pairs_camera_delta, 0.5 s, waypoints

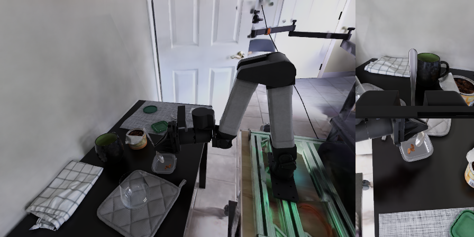R -76 110 658, -99 10 10, 3 -55 83, 6. Camera 544, -5 -84 -54

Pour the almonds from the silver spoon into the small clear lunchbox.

position x=-2 y=-4 z=-2 rotation rx=-0.6 ry=-1.2 rz=+1.4 grip=-6
